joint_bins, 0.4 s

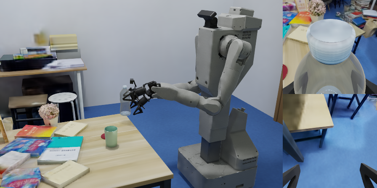R joints 7 -10 1 97 0 -41 -1, 585 -290 -46, 76 -10 -64, 2 -98 18, 89. L joints 19 1 -22 -92 9 40 -2, 736 -19 189, 87 -34 -35, -36 -93 0, 64. Torso joints -380. Base. Camera 1293 1734 882, -34 -88 -34, -93 36 0

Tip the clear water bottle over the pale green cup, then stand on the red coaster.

128 128 128 128 128 128 128 252 129 127 128 129 129 128 128 127 128 128 128 128
